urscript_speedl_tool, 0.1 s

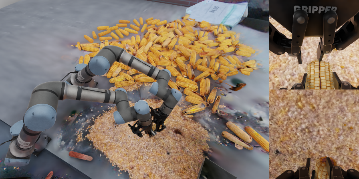R 90 1003 527, 18 98 1, -67 11 73, 34. L 112 1018 566, -46 82 -35, -61 0 79, 50. Camera 1114, 0 73 68, 100 0 0

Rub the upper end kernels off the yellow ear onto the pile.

speedl(in_tool([0.010, -0.007, -0.012, -0.05, -0.01, 0.00]), a=5) # right
rq_move(159) # right
speedl(in_tool([0.000, 0.000, 0.000, 0.00, 0.00, 0.00]), a=5) # left
rq_move(228) # left
